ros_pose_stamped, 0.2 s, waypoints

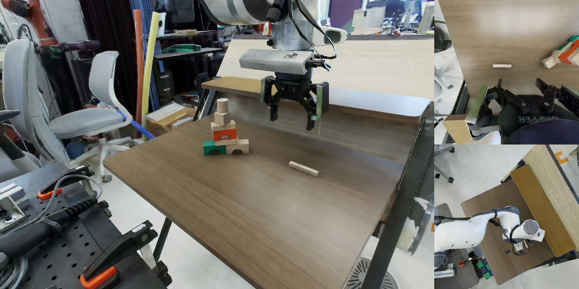R 739 -110 97, 4 1 -100, -4 100 1, 89. Camera 282 -396 323, 56 69 -45, 75 -66 -8
pose: {position: {x: 0.7391, y: -0.1102, z: 0.0967}, orientation: {x: -0.019, y: 1.000, z: 0.005, w: 0.022}}
gripper: {position: 0.0886}

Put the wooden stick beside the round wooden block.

pose: {position: {x: 0.6940, y: -0.0452, z: 0.1662}, orientation: {x: -0.032, y: 1.000, z: 0.001, w: -0.001}}
